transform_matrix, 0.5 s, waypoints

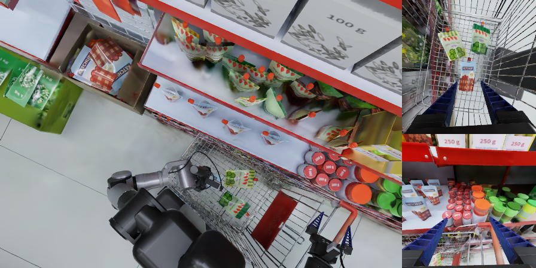R 437 -313 248, 93 26 -27, 28 -96 3, 103. L 202 92 -189, 14 -41 -90, -94 -34 0, 58. Camera 259 197 1534, 5 5 -100, 70 -71 0
right matrix: 0.247 0.279 0.928 0.437 0.100 -0.960 0.262 -0.313 0.964 0.028 -0.265 0.248; gripper: 0.103
left matrix: 0.306 -0.941 0.143 0.202 -0.849 -0.338 -0.406 0.092 0.430 0.003 -0.903 -0.189; gripper: 0.058

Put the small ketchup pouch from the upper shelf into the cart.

left matrix: 0.308 -0.941 0.141 0.191 -0.843 -0.339 -0.418 0.124 0.442 0.010 -0.897 -0.064; gripper: 0.060
